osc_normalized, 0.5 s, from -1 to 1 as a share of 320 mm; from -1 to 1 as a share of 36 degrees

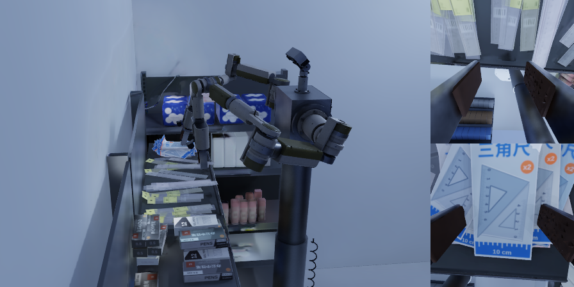R 509 -306 54, 29 5 -96, 4 -100 -5, 83. L 450 243 153, -7 -3 -100, 8 -100 2, 50. Camera 566 1774 793, -10 -93 -34, -99 11 0

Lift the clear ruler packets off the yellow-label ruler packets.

[0.000, 0.003, 0.091, 0.000, 0.000, 0.000, -1.00, 0.000, 0.000, 0.000, 0.000, 0.000, 0.000, -0.17]
